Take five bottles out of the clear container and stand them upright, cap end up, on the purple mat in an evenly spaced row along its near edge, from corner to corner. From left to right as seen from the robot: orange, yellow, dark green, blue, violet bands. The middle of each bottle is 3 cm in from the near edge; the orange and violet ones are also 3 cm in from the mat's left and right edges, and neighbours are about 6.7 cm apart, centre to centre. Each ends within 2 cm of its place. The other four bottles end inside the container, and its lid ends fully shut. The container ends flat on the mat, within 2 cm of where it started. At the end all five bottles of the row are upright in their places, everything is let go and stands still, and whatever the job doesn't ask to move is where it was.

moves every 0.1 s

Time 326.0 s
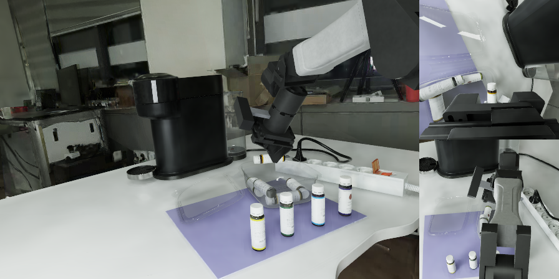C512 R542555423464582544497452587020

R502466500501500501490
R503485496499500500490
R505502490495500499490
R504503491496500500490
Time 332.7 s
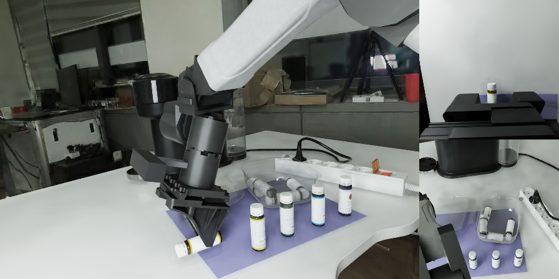C512 R498569354468594485454498589020

R507504492498498498490
R507504492498498498523
R507504493498499498523
R505502494498498498518
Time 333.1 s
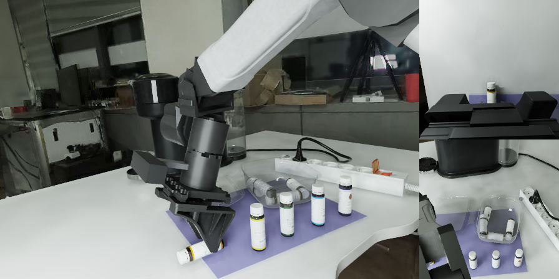C512 R498570353468594485454499589044

R505502494
R505502494
R505502495
R506502495
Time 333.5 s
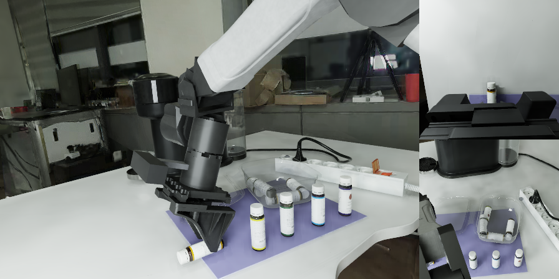C512 R498570353469594484453499588042

R505502495
R504500497503501492500
R503498500509502485500
R502498502513503479500
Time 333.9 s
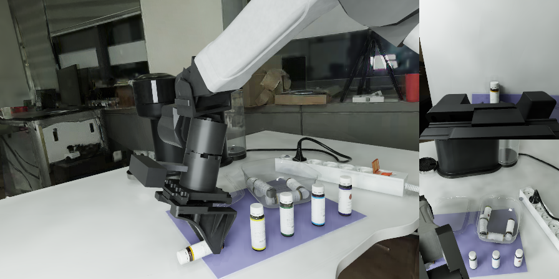C512 R499569352475596486452500588042

R500497504516503476500
R502504505516504475500
R510511504514505472500
R513515503513506472500
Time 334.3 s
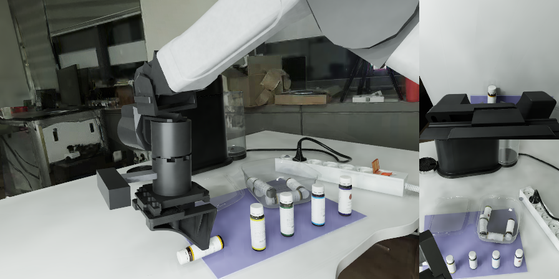C512 R495567352492600499450497587042

R511513503513506474500
R508510501511504480500
R505508501509504485500
R505507502507503489500
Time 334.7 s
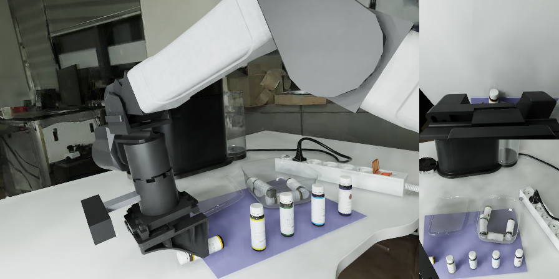C512 R495569351508599506450499587042

R507508504504503492500
R510510503502503494500
R511512503500503495500
R510513503501503495500
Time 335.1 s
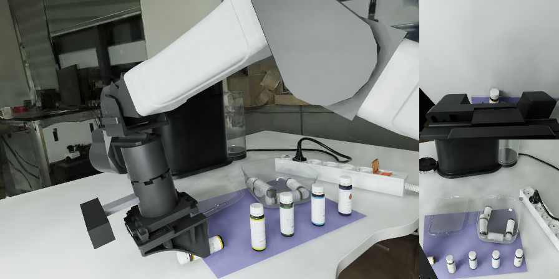C512 R496569351511599506450500587042

R509513502501502495500
R508512502501502496500
R508513502501502495500
R508512502501502495500
R507512502501502496500
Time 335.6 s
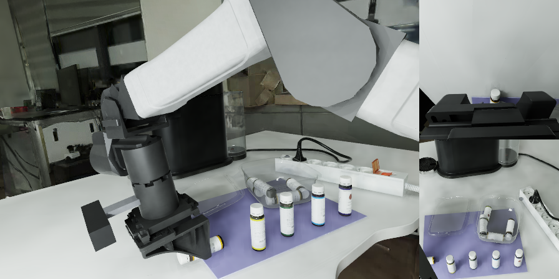C512 R497571350512599506450501587042

R506510503501502496500
R504506503502502498500
R502502503
R500498503
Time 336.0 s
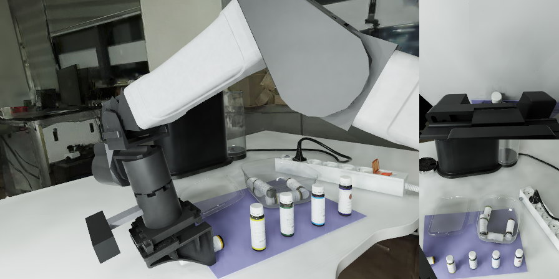C512 R498573350516599506451502587042

R500498502
R499498502
R499499501
R499499501
R499498501
R498498501
R498498501
R498498501
R498498501
R498498501
R498498500
R499498500
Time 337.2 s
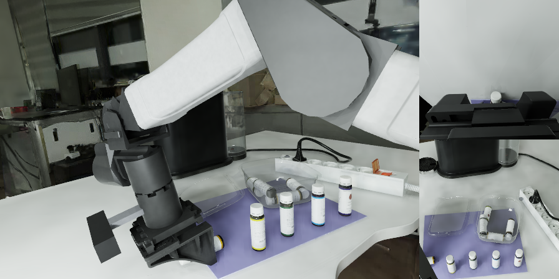C512 R498573351516599507452501588042

hold
R499498500
R499498500
R499498500
R499498500500500500467
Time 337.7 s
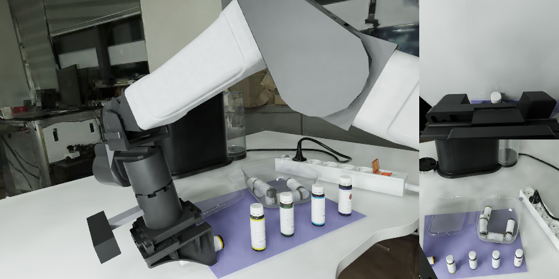C512 R498573351516599507452501588042

R499498500500500500467
R500498499499500500480
R500498499499500500490
R500498499499500500490
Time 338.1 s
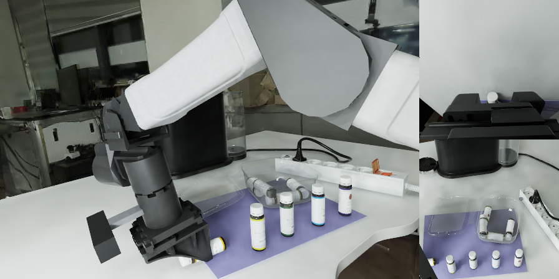C512 R498573351515599508452501588020

R500498499499500500490
R493489502502504507490
R486480506505508514490
R485471507507512520490
R482464509509514525490
R482464509510516528490
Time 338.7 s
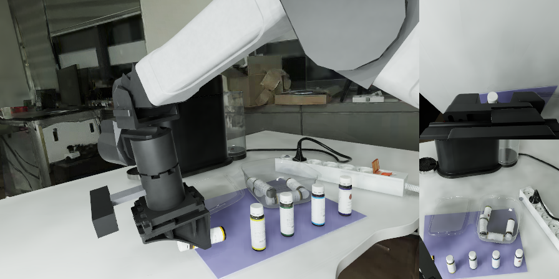C512 R498566352504599511462491592020

R483469509509516528490
R485477507508517528490
R486482507508517528490
R487485506508517528490
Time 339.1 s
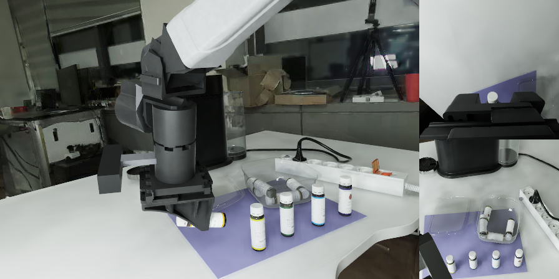C512 R498560352487597518478479595020

R486484506509516529490
R485482507509516529490
R485480508509516530490
R486479510510517530490
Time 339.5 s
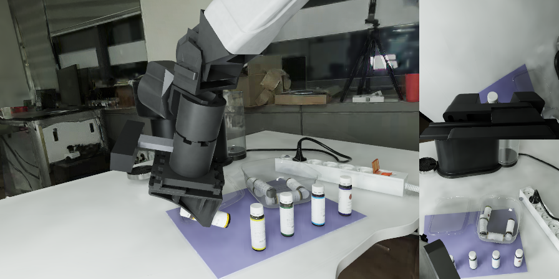C512 R499557351469590529502470595020

R488479510510517529490
R489478511511517529490
R490477511511517529490
R491478511511518529490
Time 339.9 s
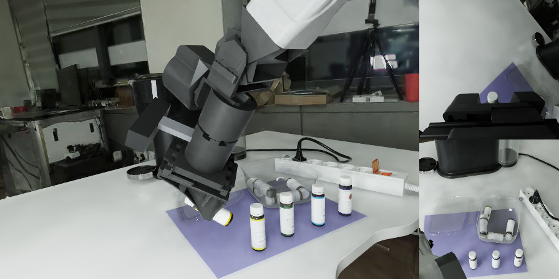C512 R500554351455579541524466591020

R491478511511518529490
R490480510511517530490
R491481509512517530490
R493489509511518528490
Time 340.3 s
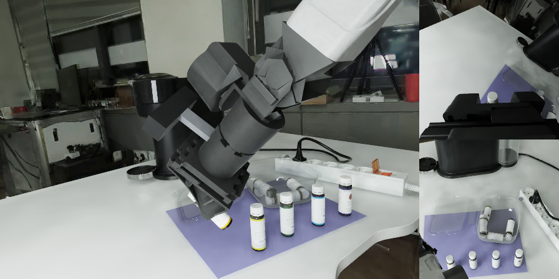C512 R500553350446567551542469585020

R494495509510519527490
R494494509510519527490
R495492509511519528490
R496490508511519528490
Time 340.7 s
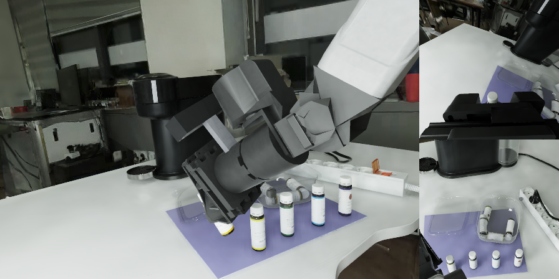C512 R502555351444552564562476574020

R496491506511519528490
R498494504510519528490
R500497503509519527490
R501500502509518527490
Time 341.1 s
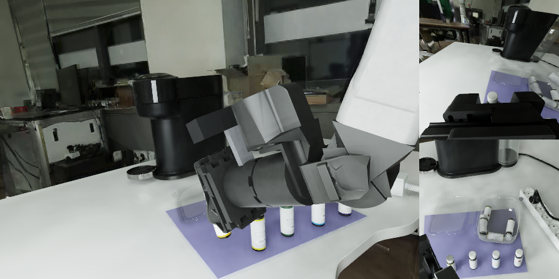C512 R502555351446532578579488560020

R501503502509518526490
R500507502508514522490
R499510502507511518490
R500509503505507512490
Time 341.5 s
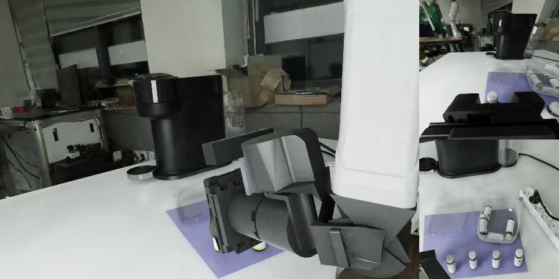C512 R502560351451522585586497550020

R501510502504504507490
R500508500503503504490
R501509499502502503490
R502511498501502500490
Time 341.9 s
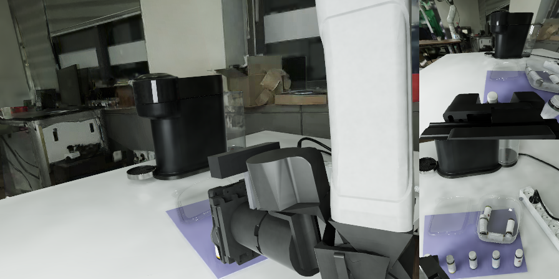C512 R503564352453519586588499548020

R503511496500501499490
R504511496499501498490
R504510496
R503505496500501499490
R502501497501501500490
R502501497
R502501497
R502501497
R502501497
R502501497
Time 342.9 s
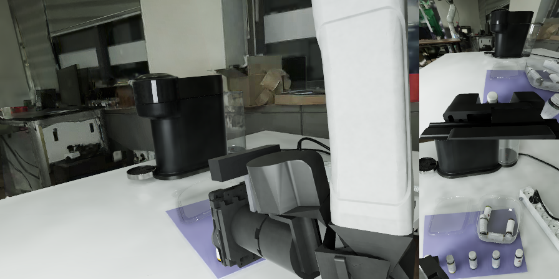C512 R503565351453520586588499548020

R502501497
R501501498
hold
hold
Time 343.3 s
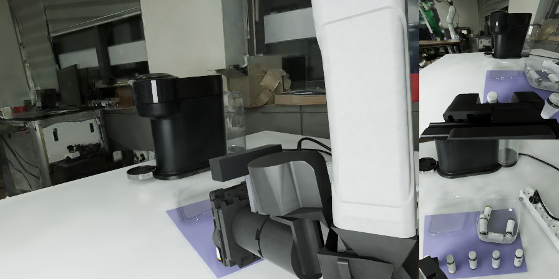C512 R503564351454518587588499547020

R501503499
R501504499
R501504499
R500502500
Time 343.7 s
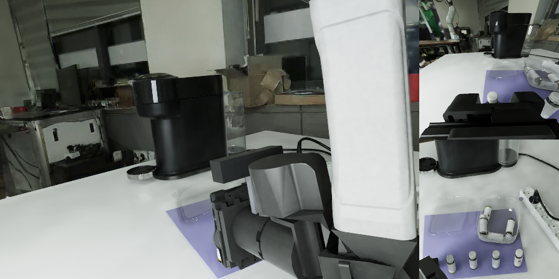C512 R504565351454518587588499547020

R500501500
hold
R500501500499500500527
R500501500499500500527
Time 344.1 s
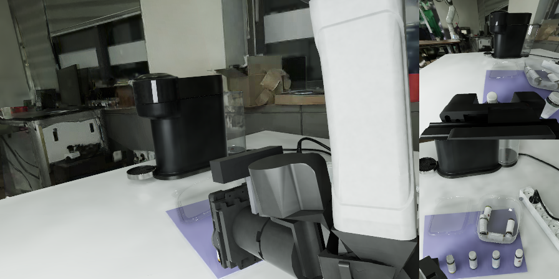C512 R504565351454518587588499547024

R500501500500500500521
hold
hold
hold
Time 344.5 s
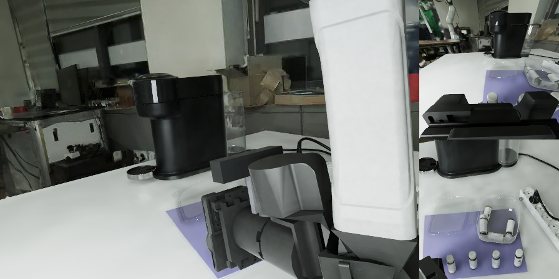C512 R504565351454518587588499547046

hold
hold
R500487497500500501500
R499474494501501502500
R502465490
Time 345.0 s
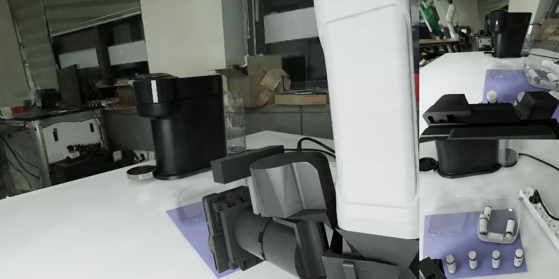C512 R504563349454519587588499547046

R503459490501501500500
R503456492500499498500
R502458493499498494500
R504461493499496487528
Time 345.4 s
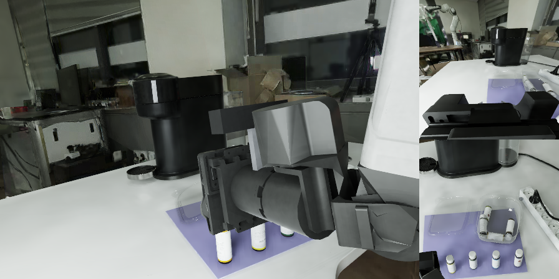C512 R503547348452514587588500548051

R506466492498495479528
R507470494499494473518
R506469495499493470500
R507471497500492468500
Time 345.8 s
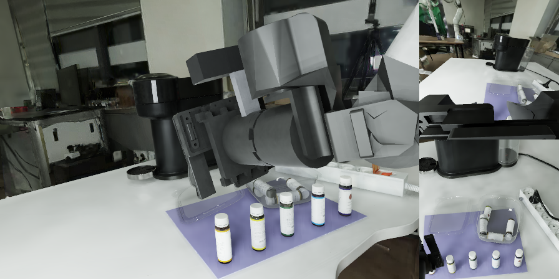C512 R504533348452521585585484551075

R509473499499492468500
R508488504499491466500
R507501508498490465500
R508511513498490466500
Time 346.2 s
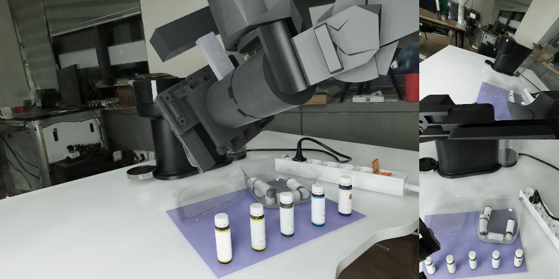C512 R503526350454531584574462555075

R507516517498490467500
R508519521498491467500
R507517521499490468500
R506512522500490469500
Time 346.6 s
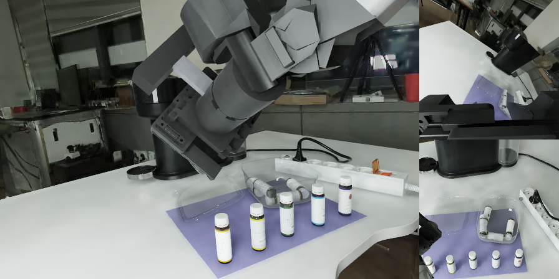C512 R504531357461543581557442558075

R507509524500491470500
R507508525500491470500
R508508525500492470500
R508509524499491470500
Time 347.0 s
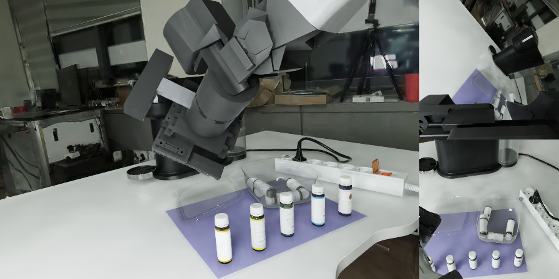C512 R504534365467551580536429560075

R508510524499491469500
R509510525500492469500
R510510526500493469500
R512512527501493469500
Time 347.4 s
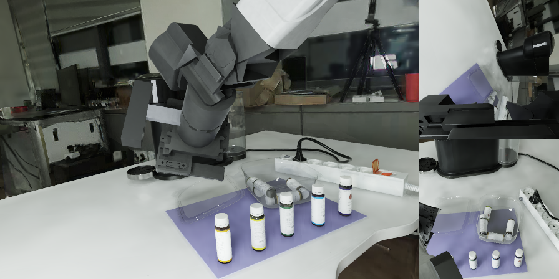C512 R503538372475558578512422562075

R512512528501493469500
R513513529501494470500
R511513529501494471500
R508512527502495476500
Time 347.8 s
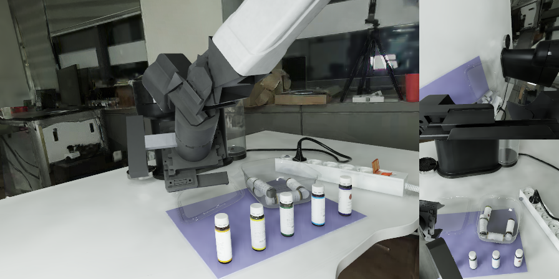C512 R504544380485561578488421560075

R506511526503496481500
R506513517501497486500
R507513511500499491500
R507510507500499495500
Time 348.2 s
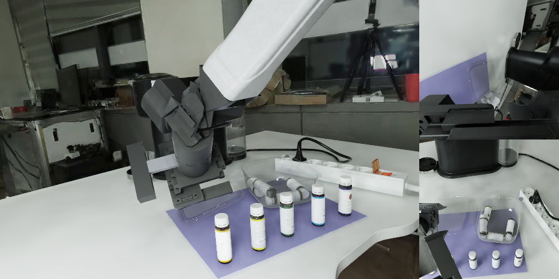C512 R504550384490563577475424560075

R505507506501500497500
R505505506
R506508505
R507510504499501497500
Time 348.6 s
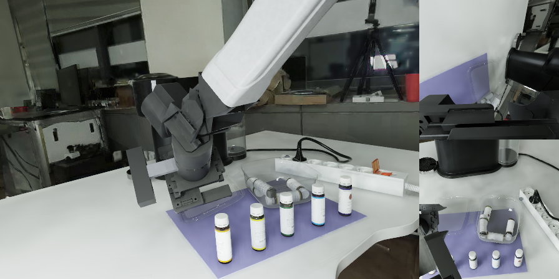C512 R504551384490563577475423559075

R508511503499501497500
R510512501498500496500
R511510499497500496500
R510508500497500496500
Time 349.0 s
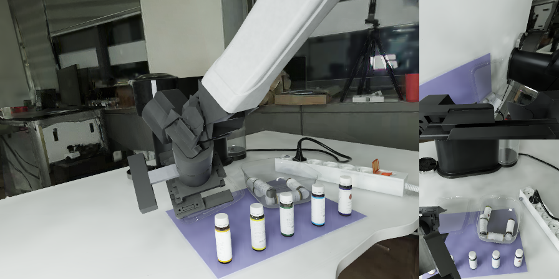C512 R504554384490564577474424560075

R509506501498500497500
R509505501498500497500
R509505501498500497500
R509505501498500497500
R509505501498500497500
R508505501498500497500
R505504500
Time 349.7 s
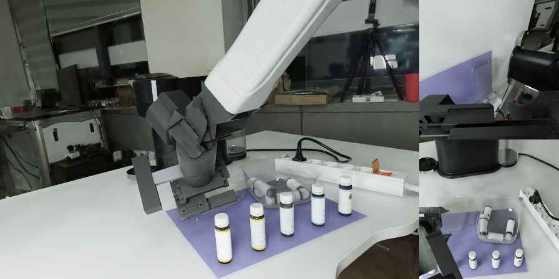C512 R506554385492564576473425560075

R502503498
R501503497
R500503497
R500502498
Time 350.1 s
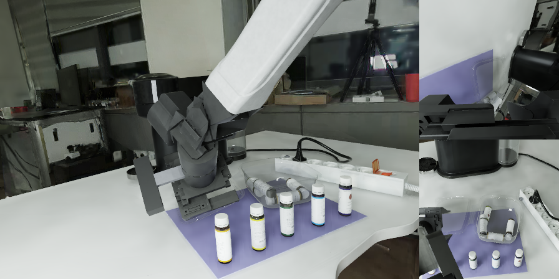C512 R507555384493565576472426561075

R499501499
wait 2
R498500500
R498500500
R498500500
R498500500
hold
R499503500
R499506500
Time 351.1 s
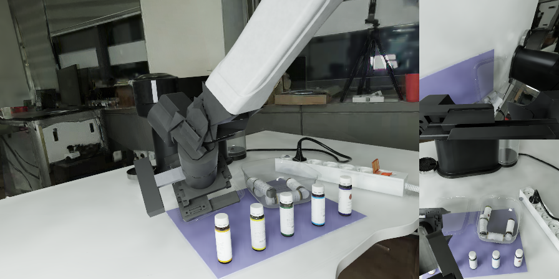C512 R507556384493565575471426561075

R499506500
R499507500499500500500
R498507501
R498505501
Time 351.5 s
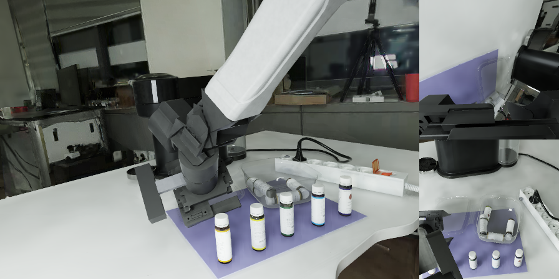C512 R508559384494567574470428563075

R498505501
R497504501500500501500
R497503502
R497505502
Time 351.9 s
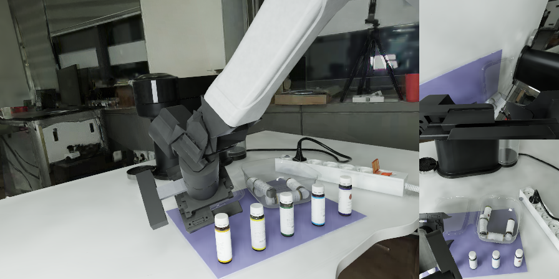C512 R508561383495568573469429563075

R497504502
R496502502
R496502503
R496504503501500502500
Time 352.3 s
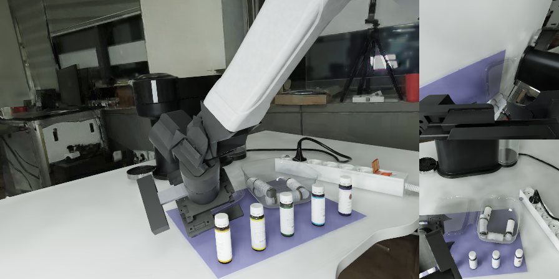C512 R508563383496568573468430564075

R496503503
R496504503
R495503503502500503500
R495501504502500503500
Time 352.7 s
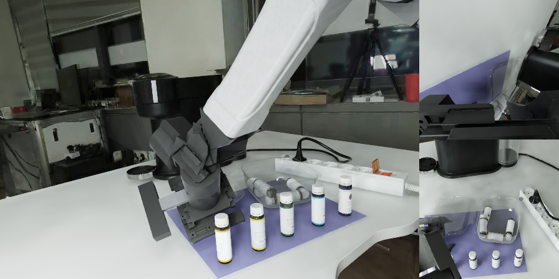C512 R509566383497570572467431565075

R495502503502500503500
R496502503502500503500
R496503503
R497506502501500502500
R497509501
R500500500500500500500
hold
R500499500
hold
R495491507504501503500
R491483515509501505500
R489482518511501506500
R487480521513502507500
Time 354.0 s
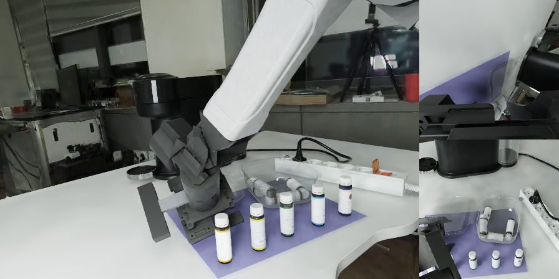C512 R508566383496568573467430563074

R488480522513502506500
R489479523513502505500
R491480523513502505500
R494481523513503504500
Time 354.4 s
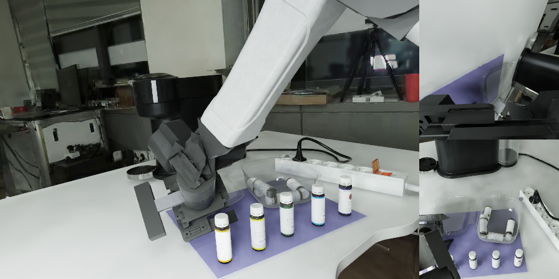C512 R505565387493564577469426559074

R496482520512503504500
R498482519510503503500
R500485515508503503500
R502488511506503502500
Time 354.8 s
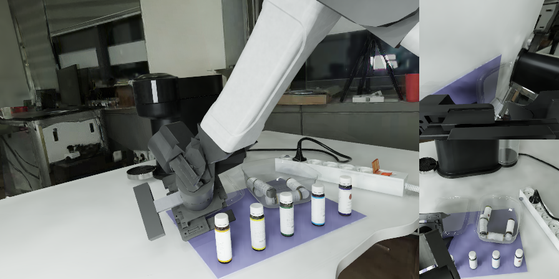C512 R504565388493561579469424556074

R503491509504503501500
R503493507503503501500
R504495505502502500500
R504495505502502500500
R504495505502502500500
R504495505502502500500
R504495505502502500500
R504495505502502500500
R504496505502502500500
R502496504
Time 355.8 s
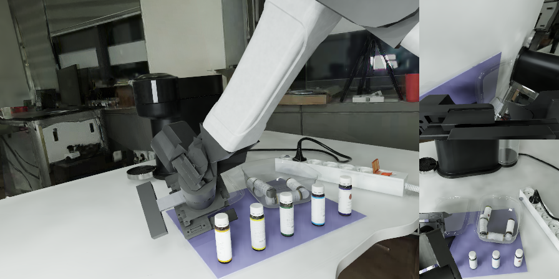C512 R506565389494561579469424557074

R499496502
R498496501
R497497501
R497497501
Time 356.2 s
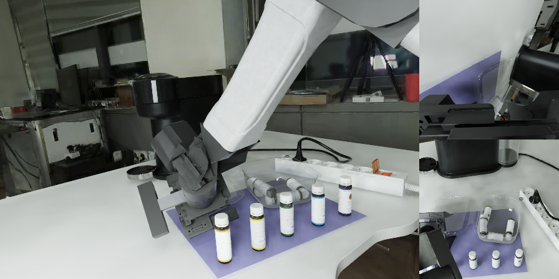C512 R506565390495560579469423556074

R496497501
R497498500
R497499500
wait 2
R497485502503502505500
R495469505505503510500
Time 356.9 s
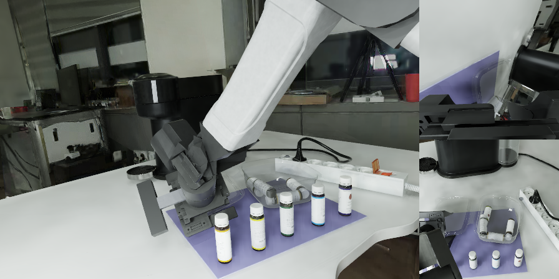C512 R506564390495560580470423556074

R495462506505506515500
R495454507506508520500
R496445508507511525500
R498438509508513528500
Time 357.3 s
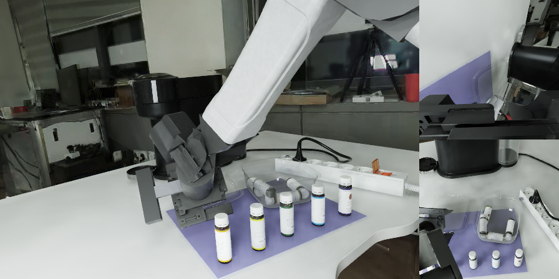C512 R505560391493557582482419555074

R501435510509515529500
R504436509509517528500
R506436506509517526500
R507436503509517524500
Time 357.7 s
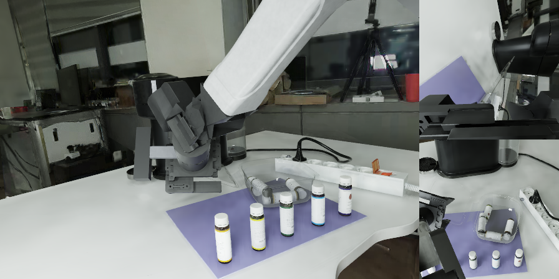C512 R504548393492549587509414549074

R510434500508516522500
R513431499508515520500
R519435498505512516500
R525441497503510513500
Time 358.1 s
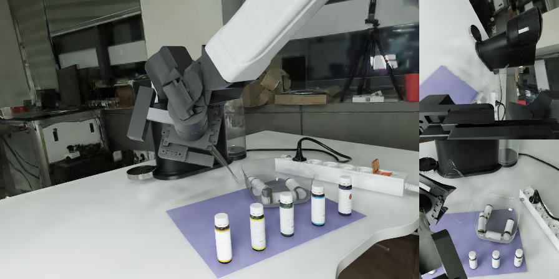C512 R505535394495543590526413542074

R535448499501507508500
R542453502500505505500
R548462505500503504500
R550473505498501504500
